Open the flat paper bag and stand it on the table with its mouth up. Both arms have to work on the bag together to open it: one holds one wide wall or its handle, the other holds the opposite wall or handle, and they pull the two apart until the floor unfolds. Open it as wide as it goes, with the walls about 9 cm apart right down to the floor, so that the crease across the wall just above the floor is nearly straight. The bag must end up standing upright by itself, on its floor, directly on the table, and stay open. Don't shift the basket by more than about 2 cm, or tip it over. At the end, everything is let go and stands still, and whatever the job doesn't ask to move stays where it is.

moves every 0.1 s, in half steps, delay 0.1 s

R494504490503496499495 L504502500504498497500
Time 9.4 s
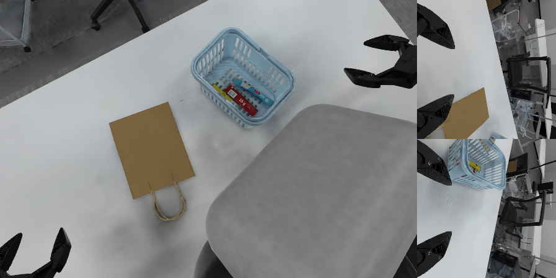C580 R594665337436558551563500578093e618645224 L401664227490559580599500513093e486645149

R488508480504494500495 L509506500508496493500
R487514473504494500500 L512508499511496492500
R489510478504494500500e515472463 L510508498508496493500e515490488
R489510478504494502493e526462462 L510508498506496492491e511482479
R492516471503492499494 L514514494505498491491
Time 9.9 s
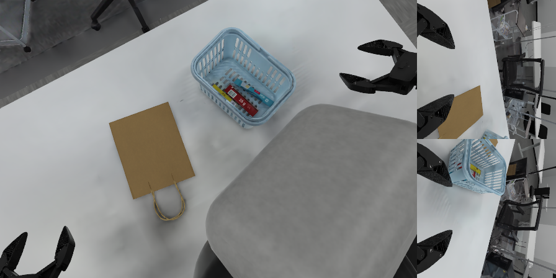C580 R591666334434555551559496581088e618643218 L403665227490554584599494515092e489645149

R489518469503494499495 L515514497505498491493
R488516471504494500500e513468466 L517512498505496489500
R492510480e528460472 L512508499504498493500e507482479
R494516477500494500491 L510508498504498493495e503476472
R488514476504492500491 L512514495502500492495
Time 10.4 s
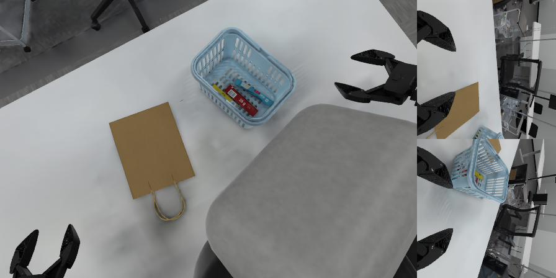C580 R588668328431553550554492584082e621635211 L406667227492550586598487517084e492643147

R487514473504494500493e517464475 L515512497502500492495
R488514471504494500500e526454475 L514510498504498493500
R488518467503492499500 L514510498505498491500e505478478
R493516478 L512508499504498493500e498472470
R492512480502496501491e525466490 L510512494498500495494
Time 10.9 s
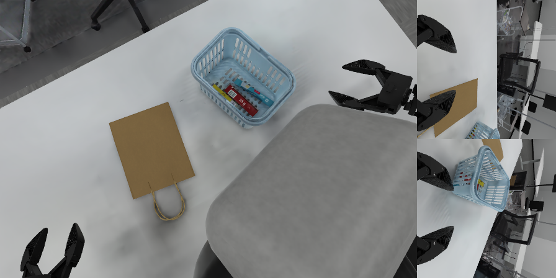C580 R585670322428550548549488586074e623628206 L409669227494548588596480517079e493640144

R490510477504492500491e532456490 L511510497501500494494
R488518467503490499493 L512508499502500492495
R488516471503492499500 L512510499502500492500e496478478
R487516473504494500500e522466493 L512510499502500492500e497472471
R489514474504494500500e531456496 L512514495499500493500
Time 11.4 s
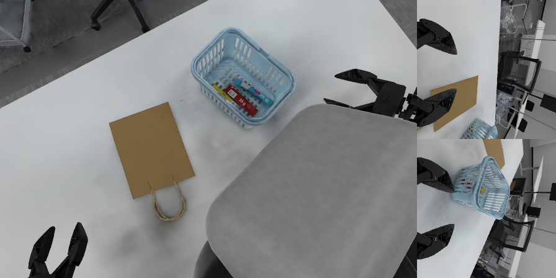C580 R582672317425547546544483588066e626623203 L412671227497546588595474517073e493636140

R495516475 L508508497
R493512478502496501491 L507506499502500496495e496480482
R489510478504494500491e523470503 L510508498501500494495e494474477
R487516473504492500493e534460508 L513512496499500493500
R487516469503490499500 L513510497501500494500
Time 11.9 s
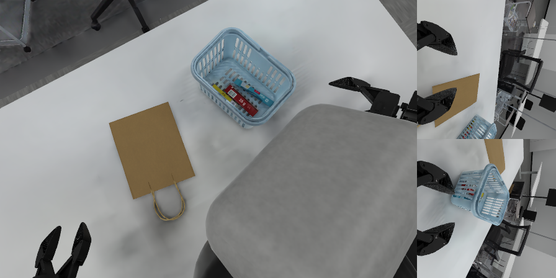C580 R579674312423545545539479590060e631616203 L414673227499546589594470517069e492632136

R489518469503492499500 L513510497501500494500e495480484
R487514473504494500500e520474508 L513510497502500492500e490472479
R492512480504496500500e530466516 L509510496498502495500
R491514473503494499492 L508510497498500495494
R489514474503492499492 L510508498499500493494
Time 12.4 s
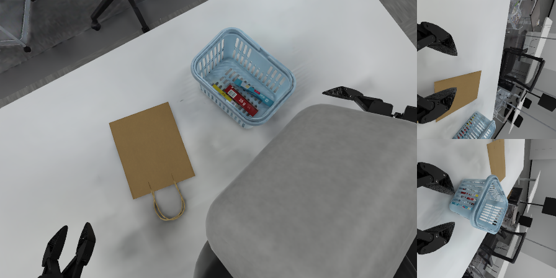C580 R575676306420543542534474591058e637610205 L416674226501545589592465516068e491628133

R487514473504492500493e517486511 L512508499499500493495e489476483
R486512475505492498500e521482515 L512508499499502493500e486470479
R486516470503492499500 L513512496498502495500
R485514472504492500500 L513512497499500493500
R492510485 L508506497
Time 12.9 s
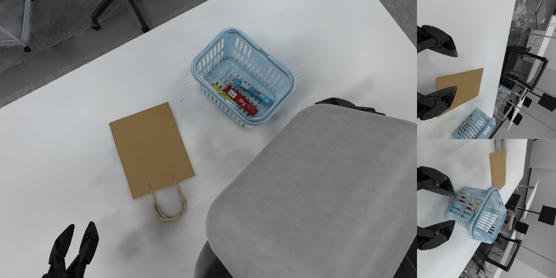C580 R572679300417541538527470592050e639608207 L419676227504545589591460516062e489625130

R491508486504496500493e515490514 L508508497500500496494e487478486
R487508482506494501493e516490517 L510508498498502495494e482472482
R483514471504490500495 L513514496495504493495
R484514474507492499500 L513510497496502494500
R484512478507492499500 L513510497496500494500
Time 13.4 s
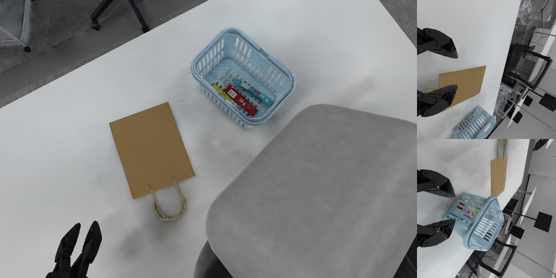C580 R568681295415539535521465591045e640608209 L422678226507546589589457515057e487621128

R486510484504494500500e506502510 L512508499498500495500
R485508486506494501493e509502514 L513508500498502495494e485482490
R482510477506490501493 L513508500496504494494e480478487
R481512477506490501495 L515512497495504493495
R481510481509492500500 L514512498495502493500
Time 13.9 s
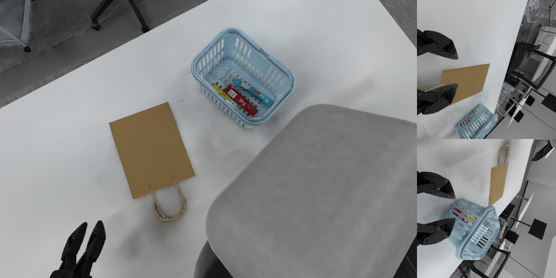C580 R564683290413537531515460590040e641609210 L425680226511547587587453515052e485619127

R481510481509492500500 L514512498495502493500
R488506489504494500500e504502509 L509506500498502495500
R487506491504494500494e507502513 L509506500496502495494
R481510484507492499494 L513508497494502495495e483488494
R477510479506490501495 L516508499493504492500
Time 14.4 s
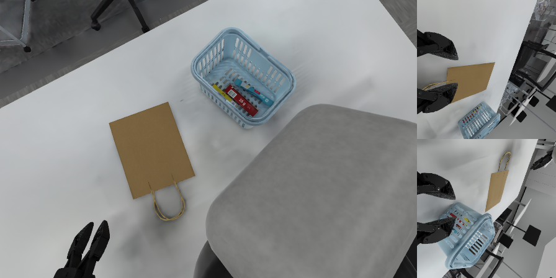C580 R560685286411536527509454588036e640612211 L427682226515550585584449516048e482618126

R477508484508490502500 L516510499493504492500
R480508485509490500500 L513510500494504495500
R479508489507492499494 L516508499492504494493
R475508487509492500494 L516510499490504493493
R473506486510490503495e502516514 L515508501490504493495
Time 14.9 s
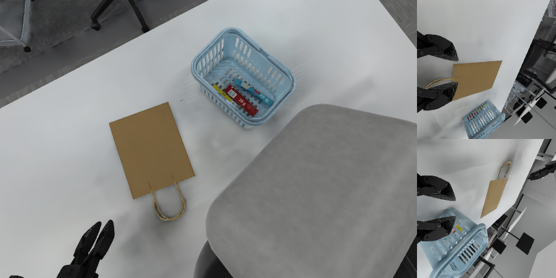C580 R555687282409534522501448585031e639616212 L431684226520555581581444517043e478616125

R474506489508490502500e504514518 L515508501490504493500
R480506490507490499500 L511506501493502496500
R479504489506490501494 L509506500493502496494
R474506489508490502494 L513508500489504495494
R472508488509490500495 L515508501488504494495
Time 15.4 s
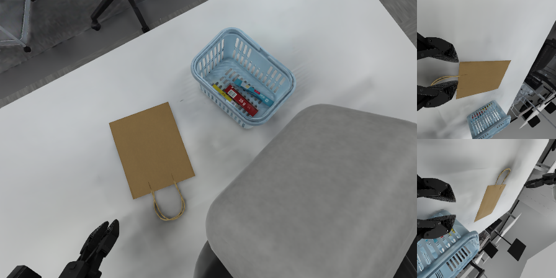C580 R549689279407532516494442581025e638620215 L435687225525560576578441520037e474615126

R472506488509490500500 L514506503489504495500
R480502492508492502500 L511504501493504496500
R480502492508492502500 L511506501491504495494
R477508488509490500500 L513508500488504494495
R472508488509490500500 L513508502488504494500
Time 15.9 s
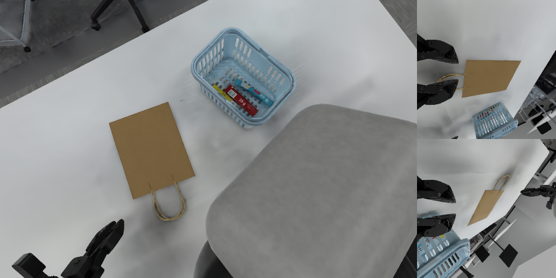C580 R543690276405531510487436576022e636624216 L438689225531566569576439524031e468616127

R472506488509490500500e499514515 L513508502487504495500
R480504492506492501500e503510515 L511506501488504496500
R478504491508490502495 L511506501489504495493
R474506489509490500495 L513508502488502494493
R472506488509490500500 L513510500485502494495
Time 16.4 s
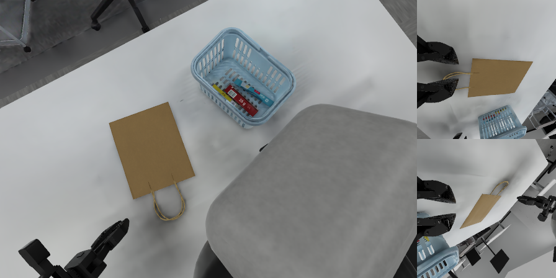C580 R537692273405530505481430569020e635627219 L442691225536571560573439529026e461618130

R472504488508490502500 L513510502485504494500e452492514
R478502491508492502500 L508508502489504495500e452476507
R478504491506492501500 L509510496487504495500
R474504489508490502500 L514512494483502494500
R480502492506492501500 L509506500488502496500e457474509
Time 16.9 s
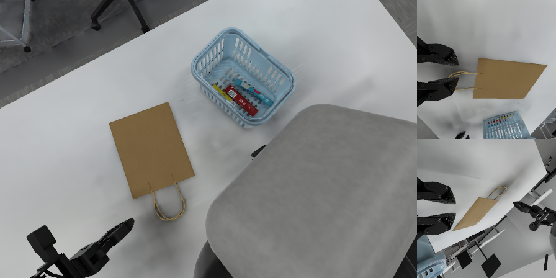C580 R532694270405530499476426563018e633631221 L445694225541576550571439535023e452617133

R481504493506494501500e501506512 L506508501488502496494e448456509
R477506488507492499500e500508513 L514514491482504495494
R480502490506492501500 L511512492487502495495
R478500491506494501500 L508510497488502496493
R476504490506494501500 L510510498487502495495e451464522
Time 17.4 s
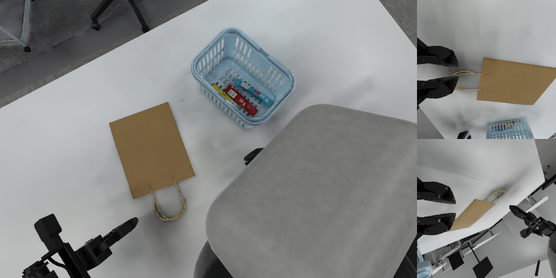C580 R527695267405530494472422557018e632634223 L448695224545580540570441540017e442612137

R470500489506492501500 L512512499485502494500e443458527
R470500489506492501500 L514516491482504495500
R470500489506492501500 L514516494482504495500
R480500494 L508510497489502499500
R480500494504498502500e502504510 L505510498491502500500
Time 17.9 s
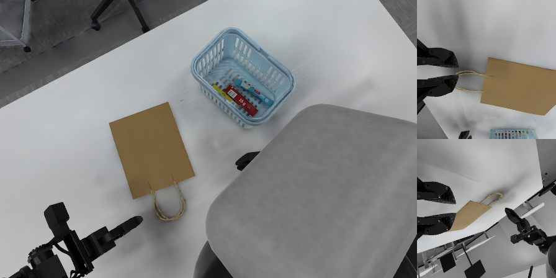C580 R521696264405530490469420551018e629637224 L451698225548582529568443546013e431605143

R475502492504496500500e500504509 L509512500492500498500
R472498485504492500500 L509516500491502500500
R471498490504494500500 L510516498491502500500
R475500492504496500500 L509514500491502500500
R477498493504496502500 L507512499491500500500
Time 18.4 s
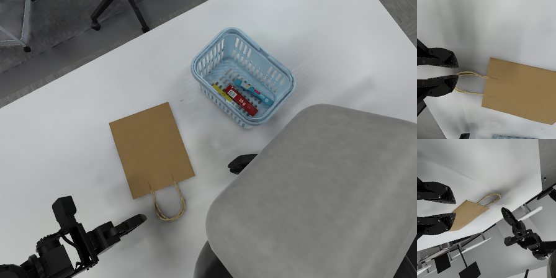C580 R514696262406531487467418547018e628639226 L453701225549584522568447550013e425602148

R483498494 L504510500
R485500494502498501500e503502511 L503508499
R485502494503498499500e505500512 L502504501
R486498493 L500504500
R486496493502498501500 L500504500
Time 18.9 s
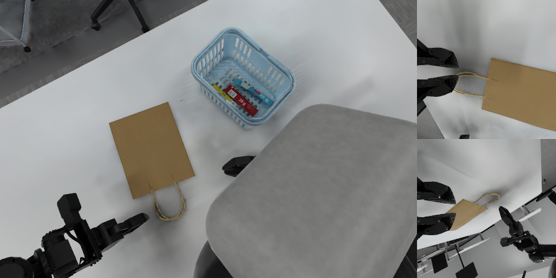C580 R511696261406531486466417545018e627640227 L454703225549585520568448551013e423601151

R487498495502498501500 L502504501
R486500497
R487500498502498501500 L501502503
R490500497 L501502503
R492500498
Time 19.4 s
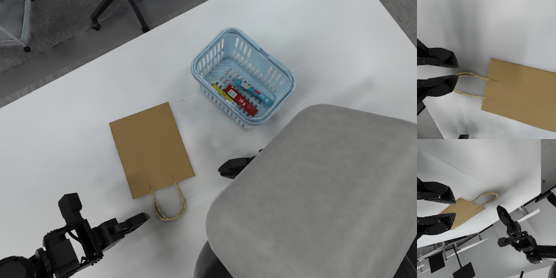C580 R508696259406530485466416543018e626641227 L454703225549585520568448551013e423601151

R493502496503498499500e506500510 L500502500
R492502498e505500512
R491498495 L502502501
R491498495
R492498498 L503502499
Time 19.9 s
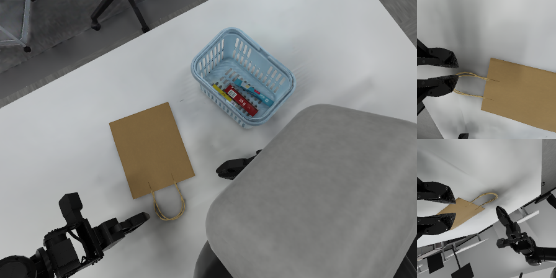C580 R506696259406531484465416542018e626641228 L454704225549585520568448551013e422601152

R492498498 L502502501
R492498498502498501500 L502502501
R490500497
R492500498 L502502501
R495502497e504500509
